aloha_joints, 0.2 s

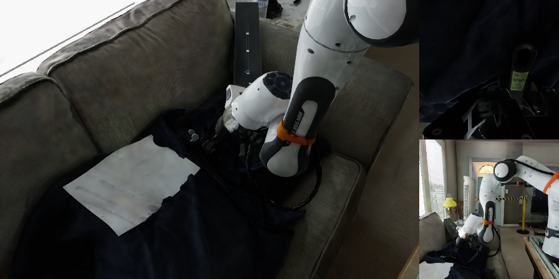R joints -11 56 -3 -115 -37 203 22, 642 -46 103, 49 9 -87, -8 100 5, 29. Camera 213 398 818, 46 -48 -74, -72 -69 0
[-0.186, 0.976, -0.050, -1.999, -0.648, 3.537, 0.391, 0.32]

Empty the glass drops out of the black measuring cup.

[-0.186, 0.976, -0.050, -1.999, -0.648, 3.537, 0.391, 0.00]
